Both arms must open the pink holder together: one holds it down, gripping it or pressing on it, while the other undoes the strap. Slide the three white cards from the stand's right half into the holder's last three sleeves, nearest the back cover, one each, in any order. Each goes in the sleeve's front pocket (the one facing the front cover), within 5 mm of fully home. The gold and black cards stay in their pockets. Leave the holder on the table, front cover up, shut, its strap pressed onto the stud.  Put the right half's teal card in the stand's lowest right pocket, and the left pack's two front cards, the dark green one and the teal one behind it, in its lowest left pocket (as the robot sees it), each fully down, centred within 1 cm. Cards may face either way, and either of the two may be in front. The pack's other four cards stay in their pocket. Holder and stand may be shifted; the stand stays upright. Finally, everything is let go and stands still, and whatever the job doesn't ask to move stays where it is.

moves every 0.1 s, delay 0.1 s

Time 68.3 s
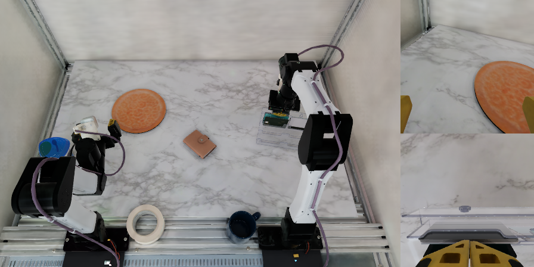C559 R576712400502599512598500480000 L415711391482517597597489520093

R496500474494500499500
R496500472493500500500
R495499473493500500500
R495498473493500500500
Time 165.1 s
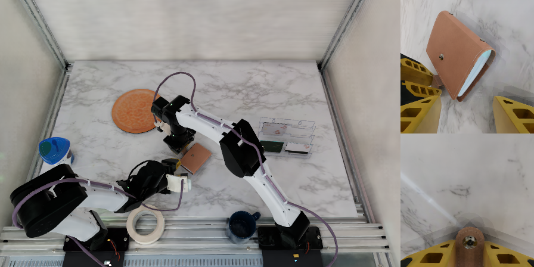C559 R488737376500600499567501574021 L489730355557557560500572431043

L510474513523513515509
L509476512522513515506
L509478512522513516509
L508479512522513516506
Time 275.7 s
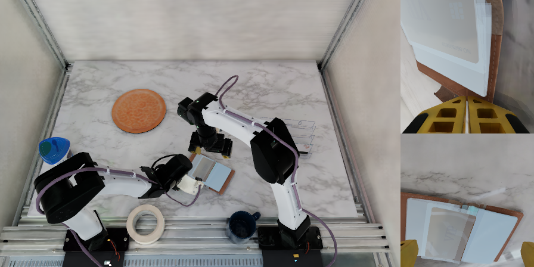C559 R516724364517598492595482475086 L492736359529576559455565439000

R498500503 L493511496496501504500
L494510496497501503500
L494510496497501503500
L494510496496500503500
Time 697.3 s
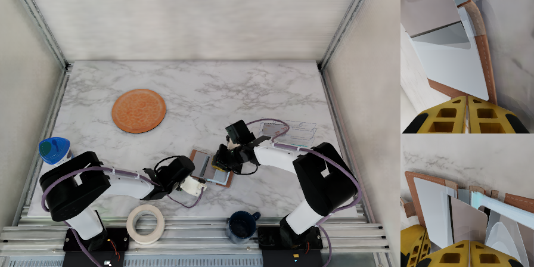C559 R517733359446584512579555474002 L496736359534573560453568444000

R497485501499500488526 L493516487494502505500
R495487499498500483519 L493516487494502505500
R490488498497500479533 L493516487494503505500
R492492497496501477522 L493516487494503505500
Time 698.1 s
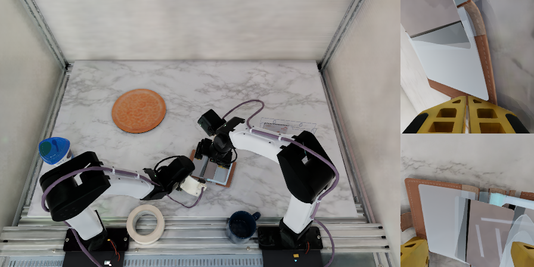C559 R513731361480598506594521474069 L496736359534573560453568444000

R494499498497503490519 L493516487494503505500
R491498499497502491509 L493516487494503505500
R491499498497502492500 L493516487494503505500
R494497497498502496500 L493516487494503505500
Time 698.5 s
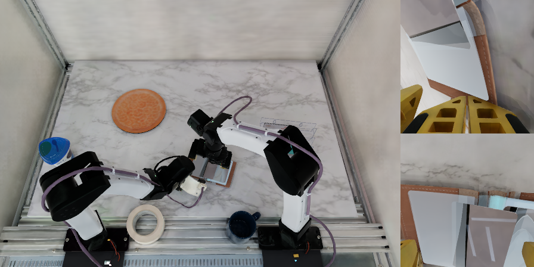C559 R512732362493600503596508473088 L496736359534573560453568444000

R496496496 L493516487494503505500
R497494496 L493516487494502505500
R495494497 L493516487494503505500
R494494498 L493516487494503505500
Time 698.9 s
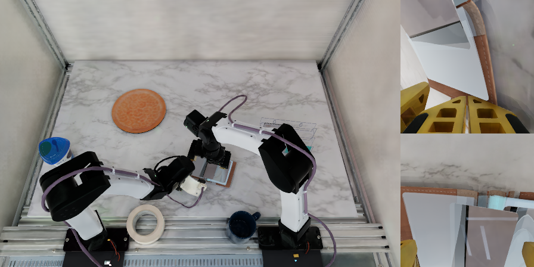C559 R512733361497600502596503472088 L496736359534573560453568444000

R493494498 L493516487494503505500
R493494498 L493516487494503505500
R494494499 L493516487494503505500
R495495500 L493516487494503505500
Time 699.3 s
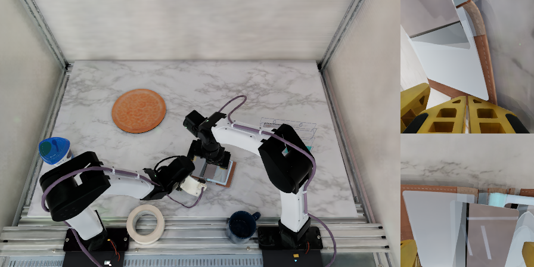C559 R512733361497600502596503471088 L496736359534573560453568444000

R497496500 L493516487494503505500
R497496500 L493516487494503505500
R498496500 L493516487494503505500
R498497500 L493516487494503505500
R498497500 L493516487494503505500
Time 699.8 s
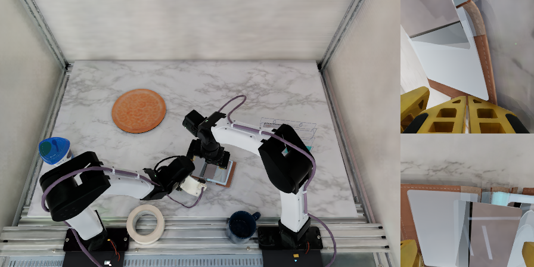C559 R511733361497600502596504471088 L496736359534573560453568444000

R499497500 L493516487494503505500
R499497500 L493516487494503505500
R500497500 L493516487494503505500
R500498500 L492516487494503505500
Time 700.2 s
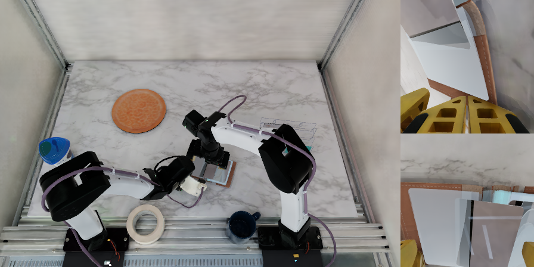C559 R511732361496600502596504471088 L496736359534573560453568444000

L493516487494503505500
L492516487494503505500
L492516487494503506500
L492517486494503506500
R500502500 L493516487494503505500
R500504500499500499500 L493516487494503505500
R500505500 L493516487494502505500
R500506500 L493516487494503505500
R500507500498500498500 L493516487494503505500
R500509500 L493516487494502505500
R500510500498500497500 L493516487494502505500
R500511499498500497500 L493516487494503505500
R500513499497500497500 L493516487494503505500
R500514499497500497500 L493516487494503505500
R500514499497500497500 L493516487494503505500
R500514499497500497500 L493516487494503505500
R500514499497500497500 L493516487494503505500
R500513499497500497500 L493516487494503505500
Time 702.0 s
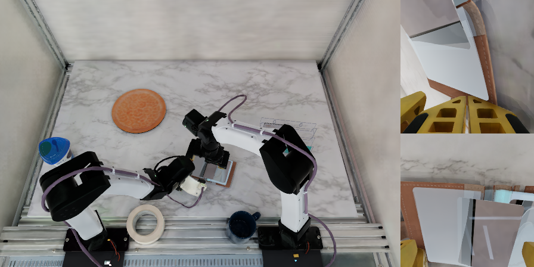C559 R511732361496600502596505471088 L496736359534573560453568444000

R500511499498500497500 L493516487494503505500
R500506499 L493516487494503505500
R500506499 L493516487494503505500
R500506499 L493516487494503505500
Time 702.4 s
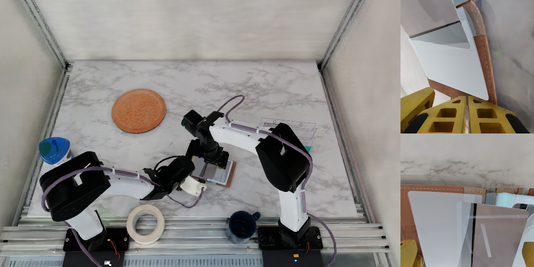C559 R511734361497600500596503471088 L496736359534573560453568444000

R500500500500500500500 L493516487494503505500
L493516487494503505500
L493516487494503505500
L493516487494502505500
L493516487494503505500
L493516487494503505500
R500501500 L493516487494502505500
L493516487494503505500
R500501500500500500495 L493516487494503505500
R500501500500500500495 L493516487494503505500
R500501500500500500495 L493516487494503505500
L493516487494503505500
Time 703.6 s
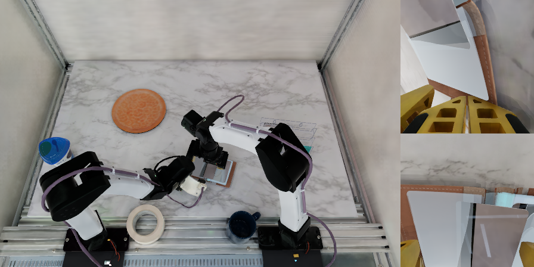C559 R511734361498600500596502471083 L496736359534573560453568444000

L493516487494502505500
L493516487494503505500
L493516487494503505500
L493516487494503505500
L493516487494503505500
L493516487494503505500
L493516487494502505500
L493516487494502505500
L493516487494503505500
R500501500500500500495 L493516487494503505500
R500501500500500500495 L493516487494503505500
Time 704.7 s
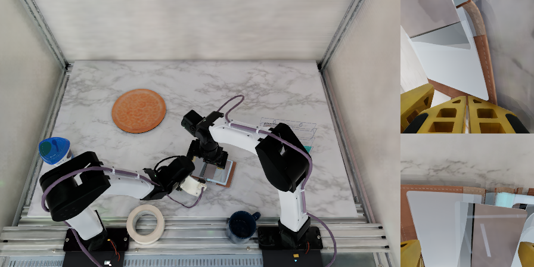C559 R511734361498600500596502471080 L496736359534573560453568444000

R499501500500500500495 L493516487494503505500
L493516487494503505500
L493516487494503505500
L493516487494503505500
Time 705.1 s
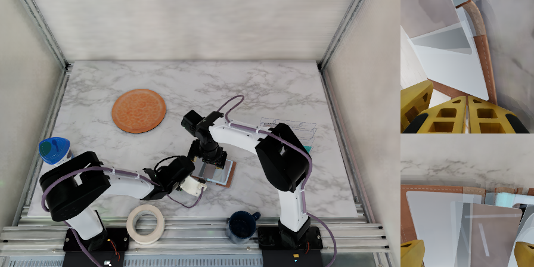C559 R511734361498600500596502471075 L496736359534573560453568444000

L493516487494503505500
L493516487494503505500
L493516487494503505500
L493516487494503505500
L493516487494503505500
L493516487494503505500
L493516487494503505500
R500500500500500500495 L492516487494503505500
R500500500500500500495 L492516487494503505500
R500500500500500500495 L493516487494503505500
L492517486494503506500
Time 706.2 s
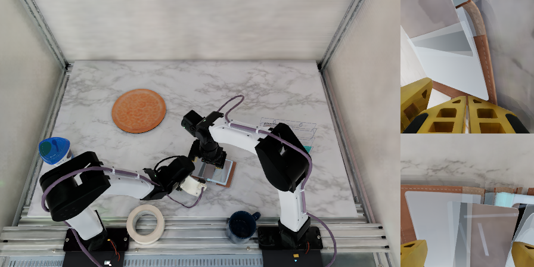C559 R511734361498600500596502471070 L496736359534573560453568444000

L492517487494503506500
L492516487494503505500
L493516487494503505500
L493516487494503505500
L493516487494503505500
L493516487494503505500
L493516487494503505500
L493516487494503505500
L493516487494503505500
R500500500500500500495 L492516487494503505500
R500500500500500500495 L493516487494503505500
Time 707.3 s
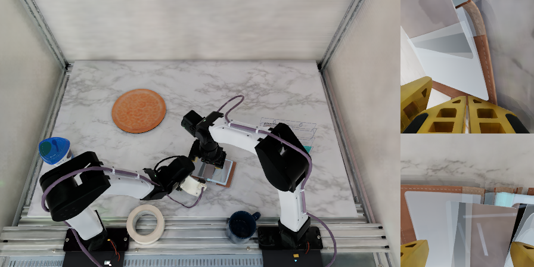C559 R511734361498600500596502470067 L496736359534573560453568444000

R500500500500500500495 L492516487494503506500
L492516487494503506500
L493516487494503505500
L493516487494503505500
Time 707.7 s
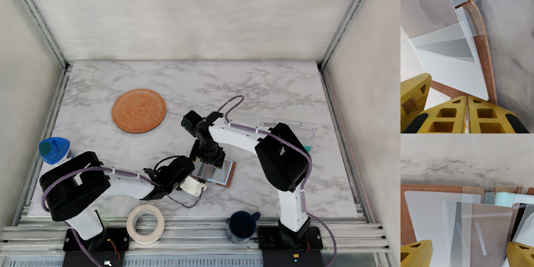C559 R511734361498600500596502471061 L496736359534573560453568444000

L493516487494502505500
L493516487494503505500
L493516487494503505500
L493516487494503505500
L493516487494502505500
L493516487494503505500
L493516487494503505500
L493516487494503505500
L493516487494503505500
L493516487494503505500
L493516487494503505500
L493516487494503505500
L493516487494503505500
L493516487494503505500
L493516487494503505500
L493516487494503505500
L493516487494503505500
R500500500500500501495 L493516487494503505500
R500500500500500501495 L493516487494503505500
R500500500500500501495 L492516487494502505500
R502499499500500501500 L492516487494503505500
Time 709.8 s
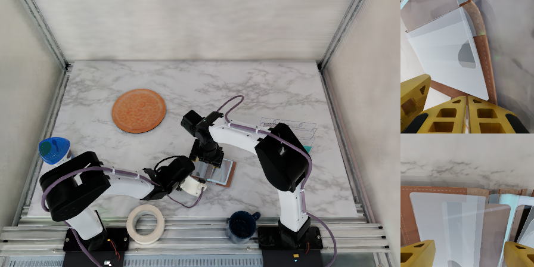C559 R510734361497600501596503471056 L496736359534573560453568444000

R504499498 L493516487494503505500
R504499498500500501500 L493516487494503505500
R502497500 L493516487494503505500
R502498500 L492516487494503505500
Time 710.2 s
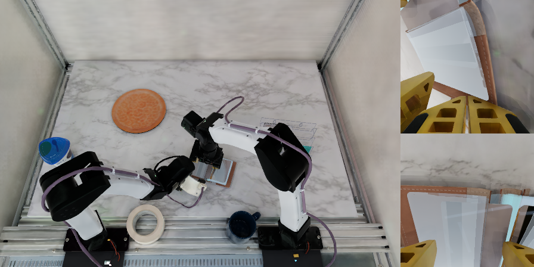C559 R510735361496600500595504471054 L496736359534573560453568444000

R502498501501500502495 L492516487494503506500
R502499501501500502495 L492517487494503506500
R502498501 L493516487494503505500
R501496500 L493516487494503505500
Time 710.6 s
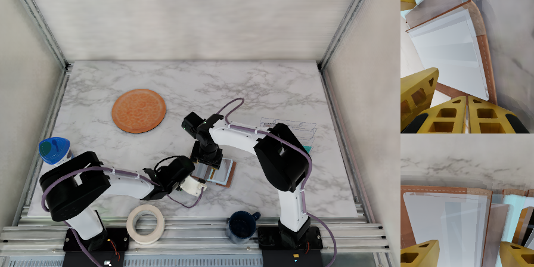C559 R510736361495600500595505471050 L496736359534573560453568444000

R502495500502499502500 L493516487494503505500
R502496501502500503500 L493516487494502505500
R502496501502500503495 L493516487494503505500
R502497500501499502495 L493516487494503505500
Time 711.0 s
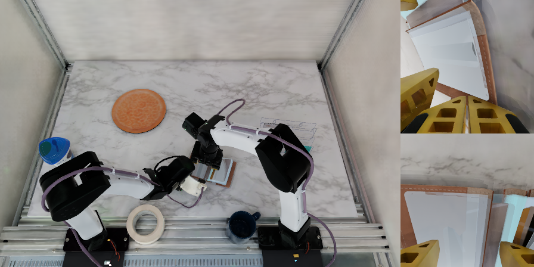C559 R510736360493600501595507471049 L496736359534573560453568444000

R501499501 L493516487494503505500
R500499503 L493516487494503505500
R500499503501500502500 L493516487494503505500
R500500503 L493516487494503505500
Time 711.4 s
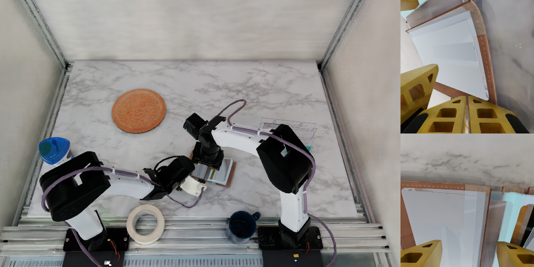C559 R510736360493600501596507471045 L496736359534573560453568444000

R500502503501500503495 L493516487494503505500
R500503503501500502495 L493516487494503505500
R499503503501500503495 L493516487494503505500
R498503503 L493516487494502505500
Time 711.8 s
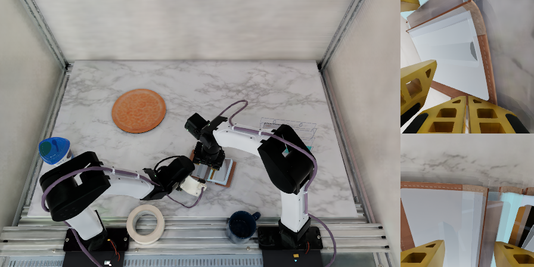C559 R510736360491600501595509471040 L496736359534573560453568444000

R498503503 L493515487494502505500
R497503503 L493515488494502505500
R498503503 L493515488494502505500
R498503503 L493515487494502505500
R499503502 L493515487494502505500
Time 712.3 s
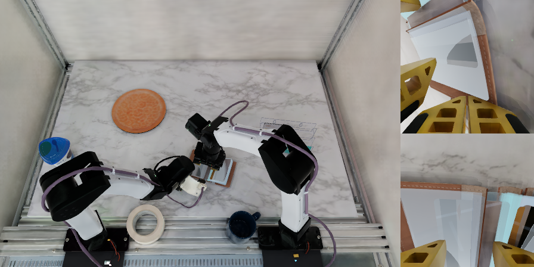C559 R510736360490600501595509471038 L496736359534573560453568444000

R499503502 L493515487494502505500
R500500500 L493515488494502505500
L493515488494502505500
L493515487494502505500
L493515487494502505500
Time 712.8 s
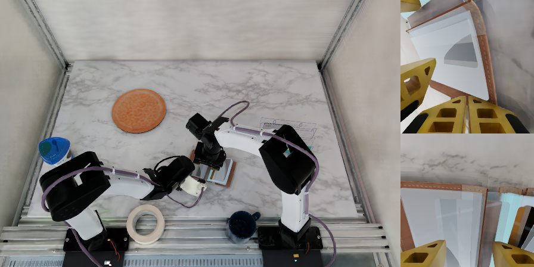C559 R510736360490599501595510471038 L496736359534573560453568444000

L493515487494502505500
L493515488494502505500
L493515487494502505500
L493515488494502505500
L493515488494502505500
L493515487494502505500
L493515487494502505500
L493515488494502505500
R500499500499500499505 L493515487494502505500
R499499501499500499505 L493515487494502505500
R499498502499500498508 L493515487494502505500
R498497502500500498505 L493515488494502505500
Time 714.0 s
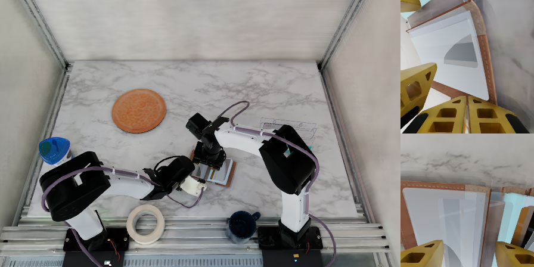C559 R510736360488599501595512471044 L496736359534573560453568444000

R498497502499500497508 L493515488494502505500
R499498502499500496505 L493515487494502505500
R499498502499500496508 L493515488494502505500
R500500502498501495505 L493515487494502505500
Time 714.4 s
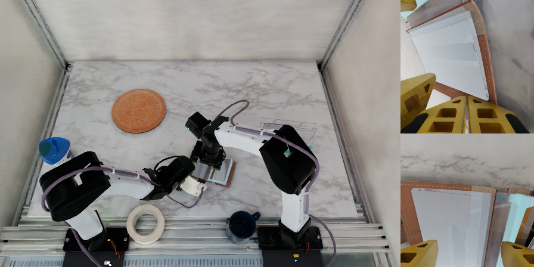C559 R509735361488599502595513471053 L496736359534573560453568444000

R500501502498501495508 L493515487494502505500
R500502502498501495505 L493515488494502505500
R501502501498501494508 L493515488494502505500
R501502501498501494505 L493515487494502505500
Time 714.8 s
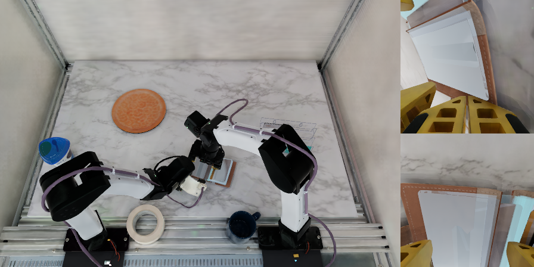C559 R508735361488599502595512471063 L496736359534573560453568444000

R502502501498501494508 L493515487494502505500
R502502500498501493505 L493515488494502505500
R502502500498501493508 L493515488494502505500
R502503500498501493505 L493515487494502505500
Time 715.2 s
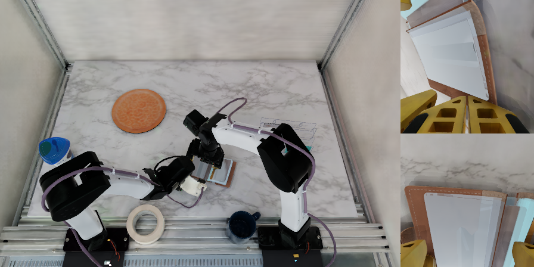C559 R507735362488599502595512471072 L496736359534573560453568444000

R502503499498501493508 L493515487494502505500
R503503499498501492505 L493515488494502505500
R503504498498501492508 L493515487494502505500
R503504498498501492505 L493515487494502505500
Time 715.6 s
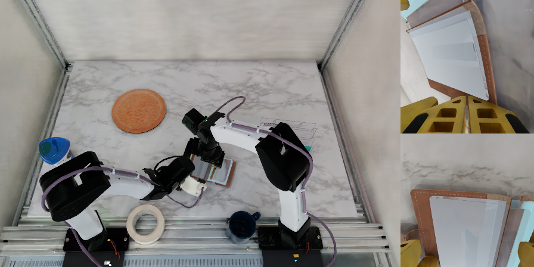C559 R507734363489599501595511471082 L496736359534573560453568444000

R504504497498501492500 L493515488494502505500
R505504497498501492500 L493515488494502505500
R505504497498501493500 L493515488494502505500
R505504497498501493500 L493515487494502505500
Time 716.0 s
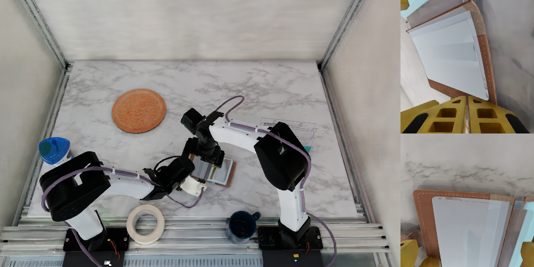C559 R506734363490599501595510471085 L496736359534573560453568444000

R505504497498501494500 L493515487494502505500
R505503497498501495500 L493515487494502505500
R505502497499501497500 L493515487494502505500
R505502497499501498500 L493515488494502505500
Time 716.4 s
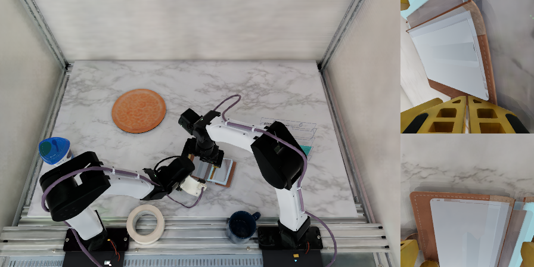C559 R506735363494600500596506472085 L496736359534573560453568444000

R504501497 L493515488494502505500
R504501497 L493515487494502505500
R504501497 L493515488494502505500
R504501497 L493515487494502505500
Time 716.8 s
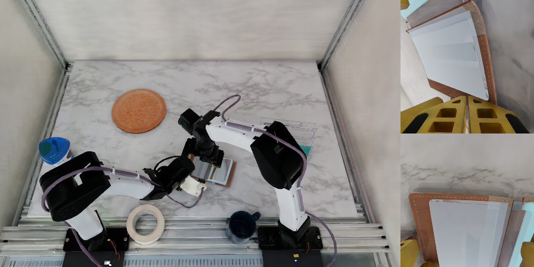C559 R506735363494600501595506471085 L496736359534573560453568444000

R503501497 L493515487494502505500
R503501497 L493515488494502505500
R502501498 L493515488494502505500
R502501498 L493515487494502505500
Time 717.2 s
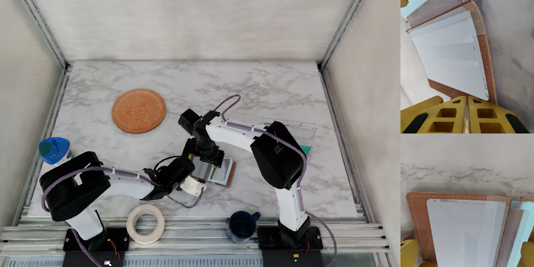C559 R507735363495600500596505471085 L496736359534573560453568444000

R502501498 L493515488494502505500
R502501498 L493515488494502505500
R502501498 L493515487494502505500
R502501498 L493515487494502505500
R502502498 L493515488494502505500
R503504498 L493515488494502505500
R503505498 L493515488494502505500
R504506498 L493515488494502505500
R504507497 L493515488494502505500
R505508497 L493515488494502505500
R505508497 L493515487494502505500
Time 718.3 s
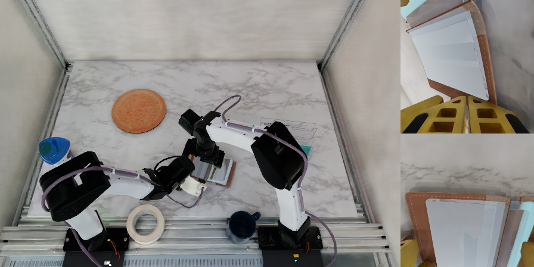C559 R507735363494600501595506471085 L496736359534573560453568444000

R505508497 L493515488494502505500
R505508497 L493515487494502505500
R505508497 L493515488494502505500
R505508497 L493515488494502505500
R505508497 L493515487494502505500
R505508497 L493515487494502505500
R505508497 L493515488494502505500
R502503498 L493515488494502505500
R500498500 L493515487494502505500
R500492500 L493515487494502505500
R499485500 L493515487494502505500
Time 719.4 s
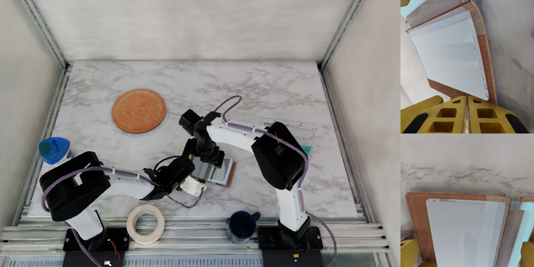C559 R507735363494600501595506471085 L496736359534573560453568444000

R500483501499497499500 L493515488494502505500
R498481503501495500500 L493515488494502505500
R496483506504487503500 L493515488494502505500
R495483508506480505500 L493515488494502505500
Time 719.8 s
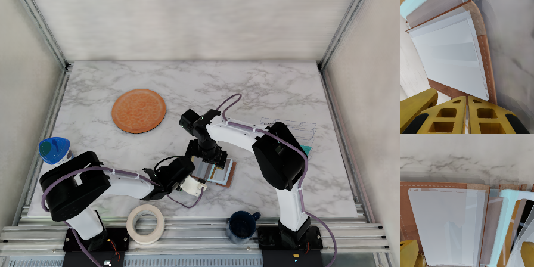C559 R510733360500600496596499472085 L496736359534573560453568444000

R493483509507474508505 L493515487494502505500
R493483506507470509505 L493515487494502505500
R493483504507467510500 L493515488494502505500
R490484504507466511500 L493515488494502505500
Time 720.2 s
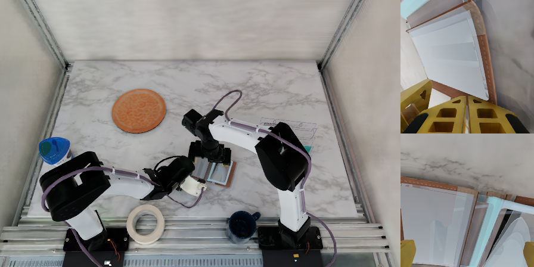C559 R514732360503600499599497490090 L496736359534573560453568444000

R489486504507465511500 L493515487494502505500
R488488503506465511500 L493515488494502505500
R488490503506465511500 L493515488494502505500
R487491502505464511500 L493515488494502505500
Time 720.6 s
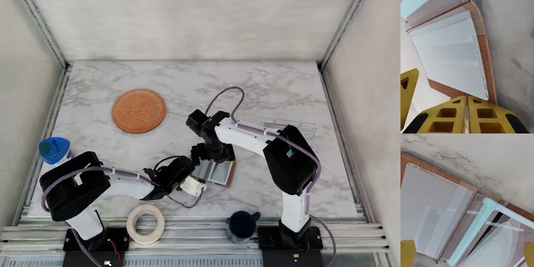C559 R517731359501600502599498517090 L496736359534573560453568444000

R484489505507465513500 L493515488494502505500
R479484512509467515500 L493515488494502505500
R477483515511467517500 L493515488494502505500
R475485517511468517500 L493515488494502505500
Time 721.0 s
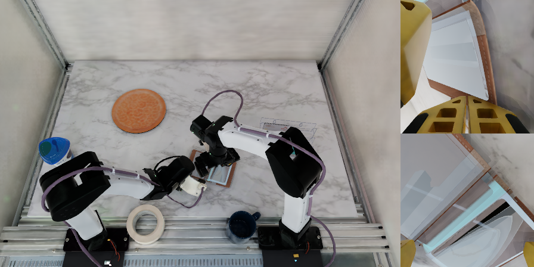C559 R520733355502600499589499546090 L496736359534573560453568444000

R475486517511468517500 L493515488494502505500
R476487516510467516500 L493515488494502505500
R477488514509467516500 L493515488494502505500
R476489515509468516500 L493515488494502505500
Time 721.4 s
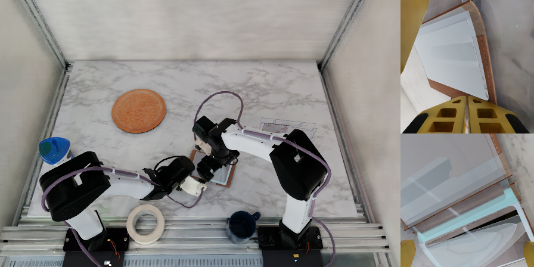C559 R521733354499600501572500569090 L496736359534573560452568444000

R476490516509468517500 L493515488494502505500
R475492516509468517500 L493515488494502505500
R474494517509469517500 L493515488494502505500
R474495517509470517500 L493515488494502505500
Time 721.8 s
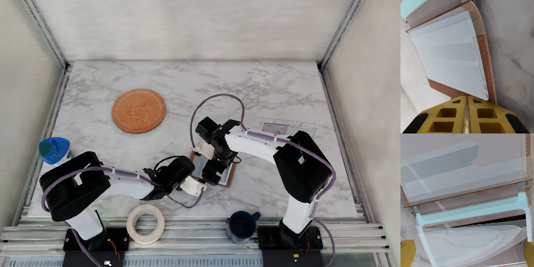C559 R522733353496600501551501586090 L496736359534573560452568444000

R473498516508478516500 L493515488494502505500
R473501516507485516500 L493515488494502505500
R472502515506491516500 L493515488494502505500
R473501515505493515500 L493515488494502505500
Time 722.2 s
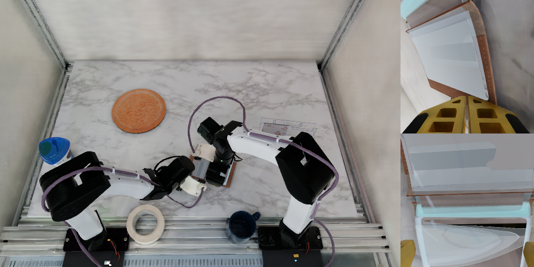C559 R522734353494600502535500594090 L496736359534573560452568444000

R473501515504495515500 L493515488494502505500
R473501514504495515500 L493515488494502505500
R473501514504495515500 L493515488494502505500
R473501514504495514500 L493515488494502505500
